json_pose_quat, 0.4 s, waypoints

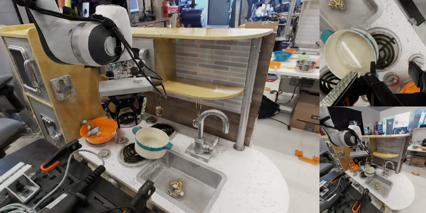R 521 116 159, -1 1 -100, -79 61 2, 53. Camera 182 -316 502, 67 57 -47, 62 -78 -6
{"arm": {"position": [0.521, 0.116, 0.159], "rotation": [0.004, 0.440, -0.898, -0.007], "gripper": 0.053}}

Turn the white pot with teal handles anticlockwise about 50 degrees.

{"arm": {"position": [0.533, 0.112, 0.144], "rotation": [0.002, 0.464, -0.886, 0.000]}}
